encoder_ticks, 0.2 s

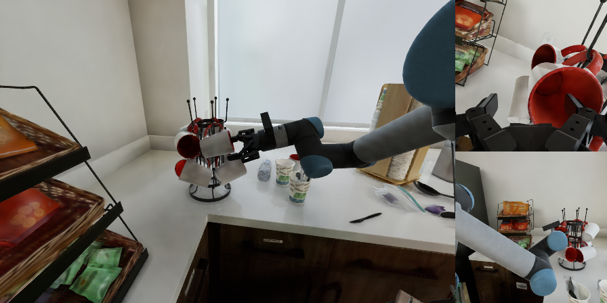R joints -222 -68 107 -163 -21 -74, 686 -122 250, 77 57 -29, 64 -69 34, 85. Camera 277 341 475, 62 -70 -36, -74 -67 1
-474,1269,3268,188,1813,1200,85

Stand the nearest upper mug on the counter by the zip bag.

-465,1277,3262,163,1810,1221,85
